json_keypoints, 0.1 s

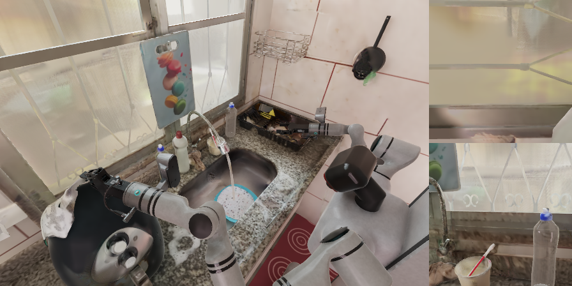R 421 -327 195, 93 25 -27, 26 -97 -1, 64. L 547 514 427, 94 35 -2, -2 -1 -100, 8. Camera 84 559 819, 52 -57 -63, -74 -67 0
{"right": {"points": [309.7, -357.3, 227.7, 410.3, -286.5, 195.3, 431.9, -367.9, 194.2]}, "left": {"points": [434.9, 472.1, 429.8, 546.9, 514.0, 413.3, 547.5, 514.2, 441.5]}}

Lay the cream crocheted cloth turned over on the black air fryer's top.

{"left": {"points": [410.7, 469.8, 425.7, 522.0, 513.4, 411.0, 522.7, 513.8, 430.9]}}
